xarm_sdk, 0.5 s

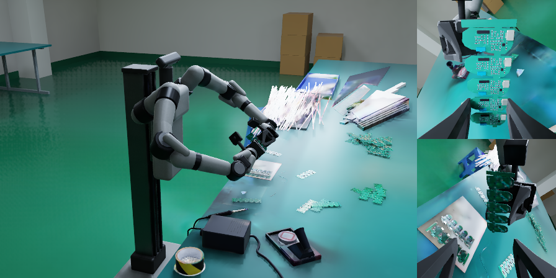R 427 -13 161, -12 98 -18, 68 21 70, 56. L 443 84 148, -7 -98 -18, -69 17 -70, 36. Base. Camera 800 -1645 819, -31 89 -34, 94 33 0
right.set_servo_cartesian([426.7, -13.0, 160.6, 104.5, -43.9, 176.8])
right.set_gripper_position(529)
left.set_servo_cartesian([442.7, 83.7, 147.8, -104.2, -43.8, -173.9])
left.set_gripper_position(338)
base.move(0.0, 0.0, 0.0)

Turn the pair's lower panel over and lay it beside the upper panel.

right.set_servo_cartesian([428.6, -54.3, 147.6, 122.8, -32.7, 174.9])
right.set_gripper_position(545)
left.set_servo_cartesian([447.6, 113.7, 146.5, -124.6, -32.4, -169.7])
left.set_gripper_position(0)
base.move(-0.1, 0.1, 0.0)
